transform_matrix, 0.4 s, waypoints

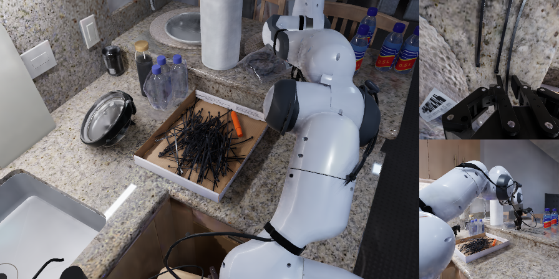R 799 53 135, 8 -1 -100, -100 3 -8, 20. Camera -244 78 871, 68 19 -71, 26 -96 0
matrix: -0.027 -0.996 0.084 0.799 -1.000 0.026 -0.015 0.053 0.013 -0.085 -0.996 0.135; gripper: 0.020

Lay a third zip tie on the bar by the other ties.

matrix: -0.035 -0.996 0.085 0.799 -0.999 0.034 -0.015 0.051 0.012 -0.086 -0.996 0.154
